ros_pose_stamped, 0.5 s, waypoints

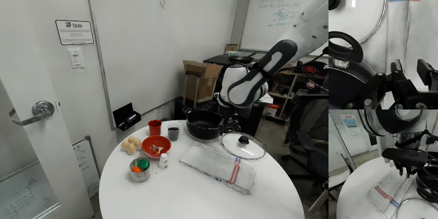R 616 -209 147, 1 -1 -100, -7 100 -1, 31. Camera 446 515 627, 53 -71 -46, -80 -61 1
pose: {position: {x: 0.6158, y: -0.2093, z: 0.1466}, orientation: {x: -0.037, y: 0.999, z: -0.006, w: 0.002}}
gripper: {position: 0.0310}

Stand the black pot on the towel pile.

pose: {position: {x: 0.6650, y: -0.2410, z: 0.1416}, orientation: {x: -0.210, y: 0.978, z: 0.001, w: 0.000}}
gripper: {position: 0.0305}
